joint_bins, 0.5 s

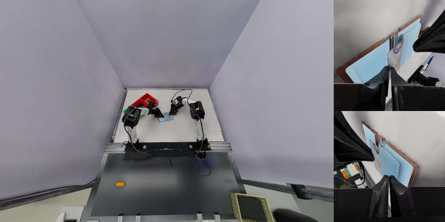R joints 19 135 97 -44 -54 9, 355 -31 27, -19 79 -58, 14 -56 -82, 0. L joints -21 114 58 -2 39 -46, 328 48 20, 17 -74 -65, 17 -63 76, 4. Camera -162 13 954, 51 -1 -86, -1 -100 0

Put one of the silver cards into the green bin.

128 128 128 128 128 128 0 131 127 127 126 129 131 0
